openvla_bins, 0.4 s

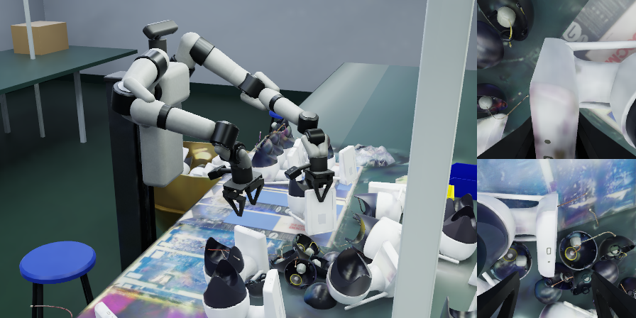R 21 134 1550, 11 88 45, 58 -43 69, 63. L 255 122 1759, 5 98 20, -30 -18 94, 27. Camera 869, 0 -94 -34

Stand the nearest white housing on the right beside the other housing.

130 135 127 135 123 135 181 126 125 136 128 121 126 0
